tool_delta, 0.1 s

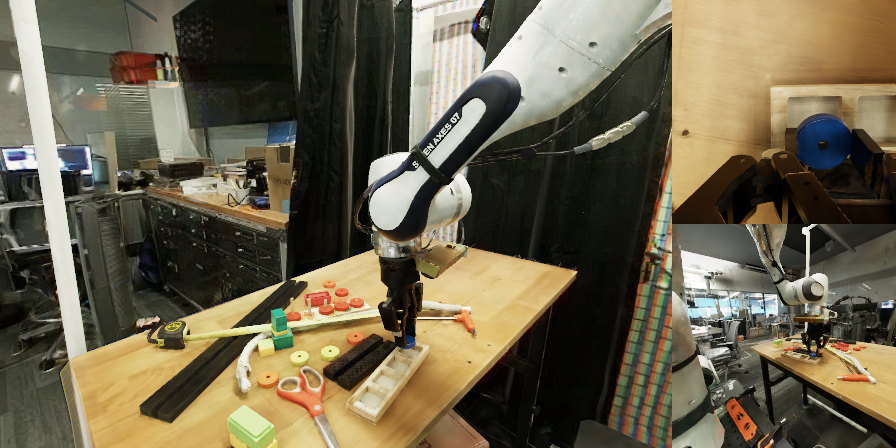R 124 381 593, 10 99 -10, -61 -2 -79, 35. Camera 423, -1 25 97, 100 3 0

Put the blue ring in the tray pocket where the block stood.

R508497502502500497465
